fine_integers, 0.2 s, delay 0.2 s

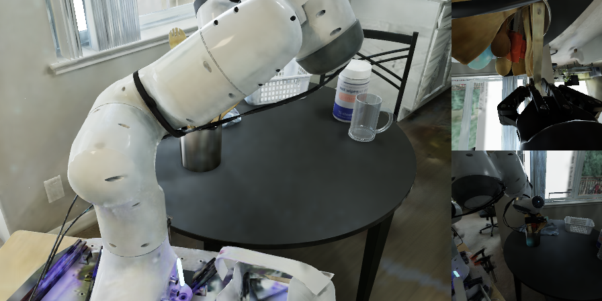R 621 65 312, 48 72 -51, -82 57 3, 26. Camera -529 -253 828, 82 15 -55, 18 -98 1
62137,6457,31150,-9940,19259,5998,2636

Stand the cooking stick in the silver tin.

61966,7393,23929,-10007,18867,6053,7
